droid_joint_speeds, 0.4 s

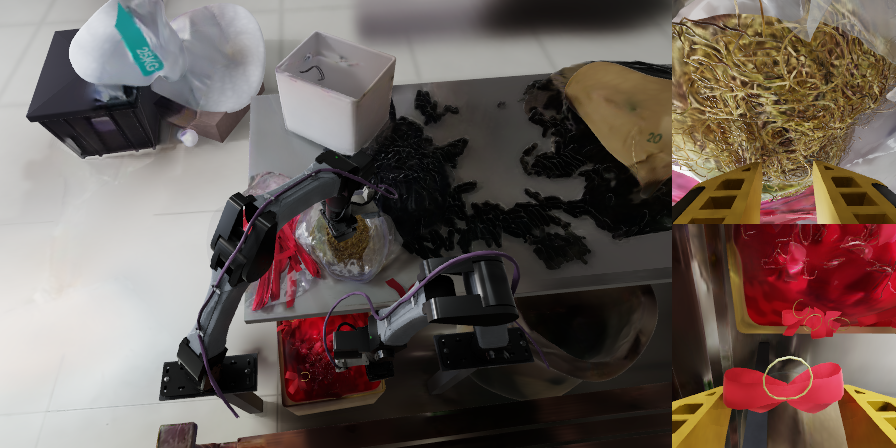R joints 87 109 38 -18 4 -9, 26 -69 -79, 7 0 -100, 99 10 7, 63. L joints -46 130 113 -73 0 24, 307 -10 71, 0 0 -100, -94 -34 0, 28. Camera -186 32 915, 52 -4 -85, -9 -100 -1

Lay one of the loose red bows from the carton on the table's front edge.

[0.00, -0.54, 0.13, -0.71, 0.01, 0.52, 0.37, 0.00, 0.01, 0.34, -0.32, 0.00, 0.00, 0.75]
